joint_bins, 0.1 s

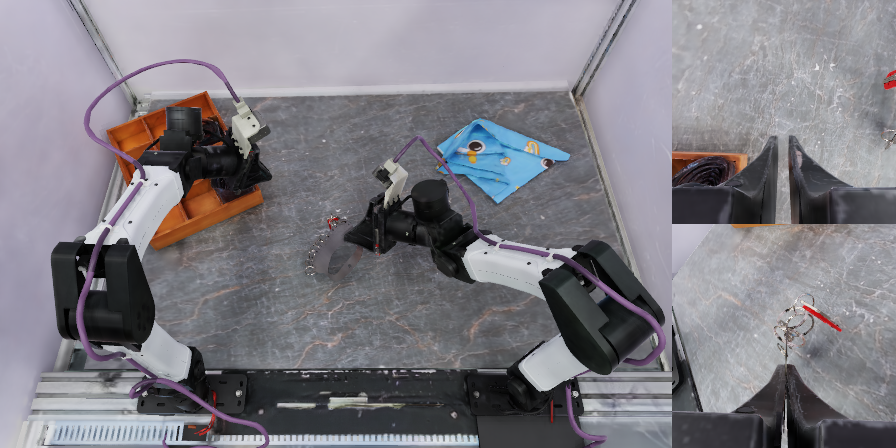R joints 35 88 39 26 -29 23, 273 8 128, 38 86 -33, 68 -50 -54, 2. L joints -4 91 68 -24 45 37, 388 174 173, 43 -74 -51, -86 -51 1, 7. Camera -164 2 955, 49 4 -87, 1 -100 -4

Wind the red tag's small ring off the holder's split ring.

128 128 128 127 129 128 0 128 128 128 128 128 128 20
